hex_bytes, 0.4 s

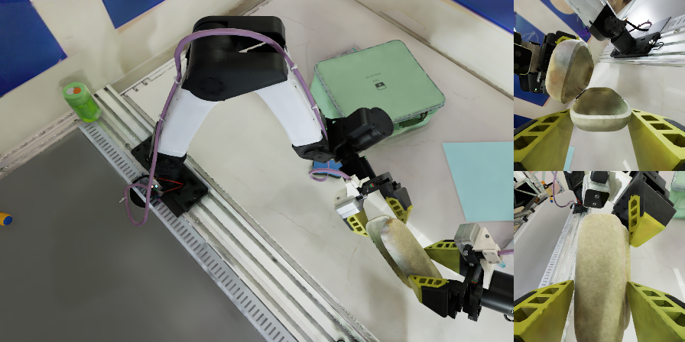R 284 565 91, -72 55 42, 64 29 71, 62. L 245 593 168, 41 21 -89, -68 72 -14, 60. Camera 692, 1 90 43, 100 -1 0

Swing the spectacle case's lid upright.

8018108057F37FC7F45FF80F8087E87FC829801176
